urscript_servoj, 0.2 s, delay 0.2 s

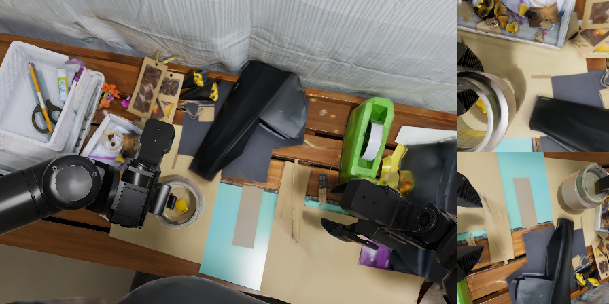R joints -24 -61 65 -121 -14 37 33, 283 -134 170, 5 50 -86, 100 -9 1, 48. L joints 0 48 -44 -112 99 39 65, 212 191 86, 9 0 -100, 0 -100 0, 16. Camera 159 27 1021, 19 6 -98, 30 -95 0
servoj([-0.4268, -1.0703, 1.1308, -2.1187, -0.2495, 0.6507, 0.5711]) # right
rq_move(126) # right
servoj([0.0063, 0.8296, -0.7666, -1.9482, 1.7251, 0.6737, 1.1398]) # left
rq_move(211) # left

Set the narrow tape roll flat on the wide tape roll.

rq_move(127) # right
servoj([-0.0046, 0.7963, -0.7871, -1.8768, 1.6675, 0.6741, 1.0824]) # left
rq_move(255) # left
